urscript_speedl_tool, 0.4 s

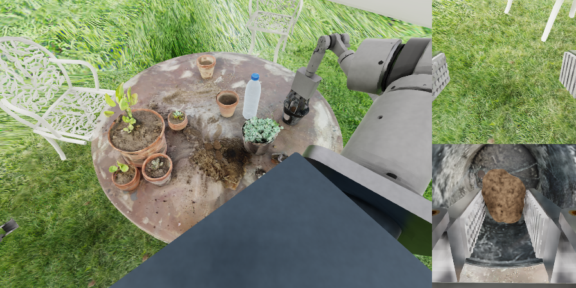R 380 701 696, 0 100 0, 58 0 -81, 31. L -719 736 161, -45 68 58, 80 1 60, 81. Base. Head -36 54. Camera 777, 1 82 57, 100 -1 0

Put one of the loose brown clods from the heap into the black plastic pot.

speedl(in_tool([0.001, 0.000, 0.017, 0.00, 0.00, 0.00]), a=5) # right
rq_move(164) # right
speedl(in_tool([0.000, 0.000, 0.000, 0.00, 0.00, 0.00]), a=5) # left
rq_move(0) # left
set_base([0.000, 0.000, 0.000])
set_head([0.00, 0.00])
